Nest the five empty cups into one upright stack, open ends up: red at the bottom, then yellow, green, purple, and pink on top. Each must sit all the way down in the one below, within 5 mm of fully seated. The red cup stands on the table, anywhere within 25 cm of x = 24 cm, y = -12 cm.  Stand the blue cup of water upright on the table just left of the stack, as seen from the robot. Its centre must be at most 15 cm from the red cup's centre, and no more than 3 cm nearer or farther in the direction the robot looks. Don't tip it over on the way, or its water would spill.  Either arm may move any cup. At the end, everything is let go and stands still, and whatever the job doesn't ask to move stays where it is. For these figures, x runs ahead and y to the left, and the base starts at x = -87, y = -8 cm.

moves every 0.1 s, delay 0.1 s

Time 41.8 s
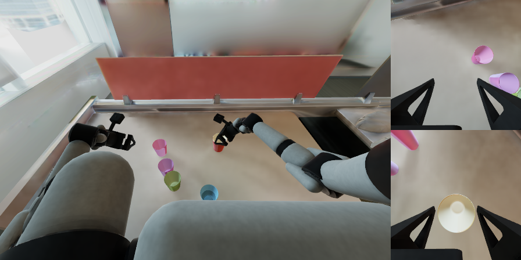C545 R528657388450583523550506586088e577585296 L416637366515582555596500473089e423592257

R491475487
R487471478
R477480463501498500500
R472494450501497500500
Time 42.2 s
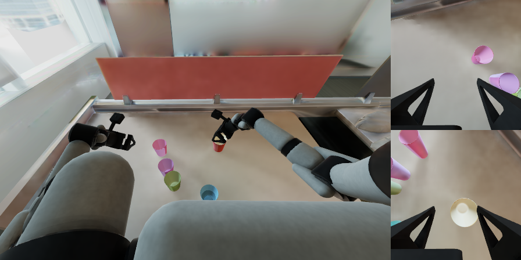C545 R524647385449583525550505586088e581585294 L416637366515582555596500473089e423592257

R467504440499497500500
R467505440499497499500
R465501442500496500500
R465500443501496500500
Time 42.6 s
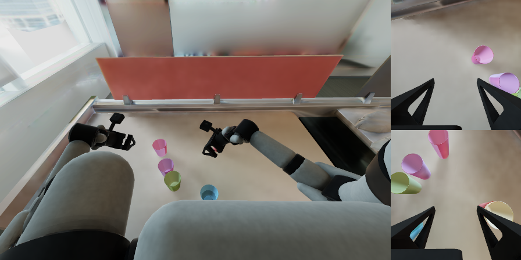C545 R509645361449582524546502589088e585591284 L416637366515582555596500473089e423592257

R466502443501497500500
R465502443500497500500
R465502447500497500500
R464502452501497500500
